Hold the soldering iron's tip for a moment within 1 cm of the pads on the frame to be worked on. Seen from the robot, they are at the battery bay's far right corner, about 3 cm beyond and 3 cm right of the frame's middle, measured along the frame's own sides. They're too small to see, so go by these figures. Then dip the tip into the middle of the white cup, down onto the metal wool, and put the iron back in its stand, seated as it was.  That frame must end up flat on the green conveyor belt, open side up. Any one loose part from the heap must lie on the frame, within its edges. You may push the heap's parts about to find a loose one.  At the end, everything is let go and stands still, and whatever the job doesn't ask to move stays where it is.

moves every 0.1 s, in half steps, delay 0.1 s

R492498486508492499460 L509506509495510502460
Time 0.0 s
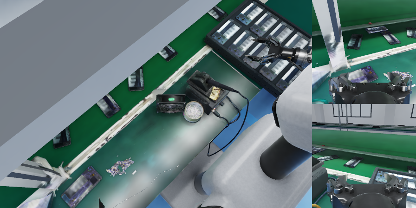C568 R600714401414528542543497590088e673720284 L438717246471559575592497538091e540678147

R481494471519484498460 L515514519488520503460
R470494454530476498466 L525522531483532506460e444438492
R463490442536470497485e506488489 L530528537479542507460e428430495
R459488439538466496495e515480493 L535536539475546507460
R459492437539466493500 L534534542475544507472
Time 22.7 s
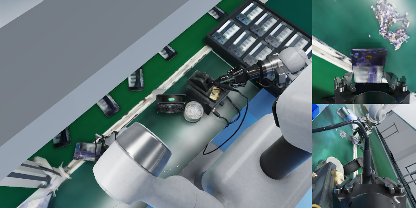C568 R556709354406526479467417545021e682711302 L434745294446584507486499401075e487596261

Re485522496 L480500544502542499490
L474500545501542502490e475510474
L470500546501540502490e467514466
L471502548502540499490
L468502550502542499490
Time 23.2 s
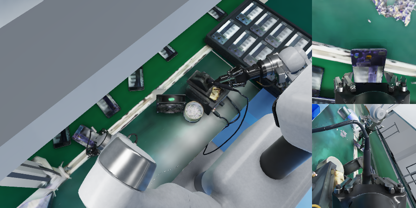C568 R556709354406526479467417545021e681713302 L430745307454584528447500415075e482598255

L460502549500540500490
L458502552501540502490e467524491
L457500555501542502490e464530488
Re493510494 L457502557502542499490
Re493510494 L459502549503534501490
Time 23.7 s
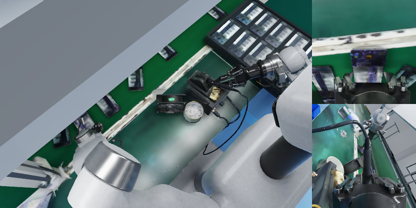C568 R556709354406526479467417545021e680714302 L423746321470584544418500443075e476603255

L460504538501528502490
L478516523500516500490
L483524512501506502490
L498526505
L499518503e485516496
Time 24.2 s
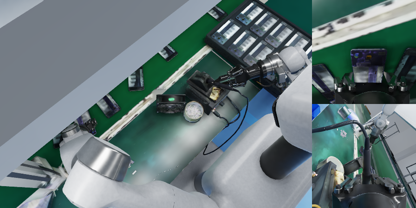C568 R556709354406526479467417545021e680715302 L418750327477584549409499458075e471609258

L499508503e490508492
hold
hold
hold
R500500500500500500527 L499500503502500499514
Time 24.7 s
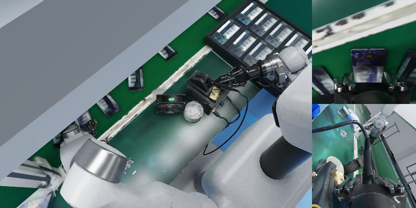C568 R556709354406526479467417545021e680715302 L418751327477584549409500459075e470610257

R500500500500500500527 L501500502502500499513
R500500500500500500523 L500500500500500500511
R500500500500500500507 L500500500500500500506
hold
hold
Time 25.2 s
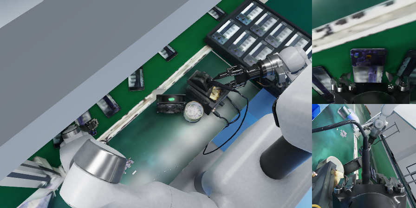C568 R556709354406526479467417545046e680714301 L417751328477584550409500459084e470610257

hold
R522492505 L505480491
R546486510 L508458483
R560486517 L518452461
R566486519 L526458442
R561488519 L528470437
R556488517 L525474445
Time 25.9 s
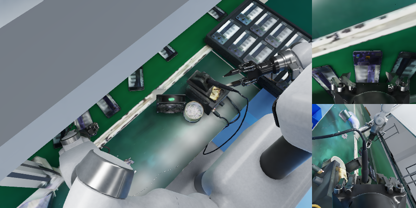C568 R570705357406526478467417545046e683709298 L422742318477584550409500459085e475602250

R531494510e515472489 L516486468
R509500505e510482493 L507496490
R502502499
hold
hold
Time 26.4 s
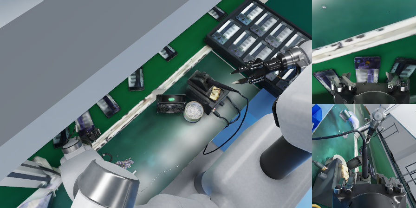C568 R574704358406526479467417545046e685706296 L424740314477584550409500459085e477599246

hold
hold
hold
hold
hold
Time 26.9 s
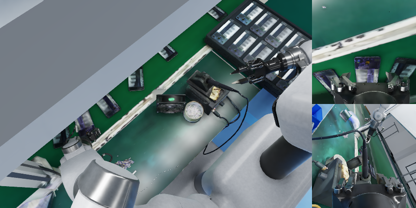C568 R574704358406526479467417545046e685706296 L424740314477584550409500459085e477599246

hold
hold
hold
hold
hold
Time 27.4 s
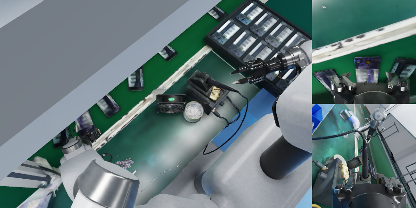C568 R574704358406526479467417545046e685706296 L424740314477584550409500459085e477599246

done
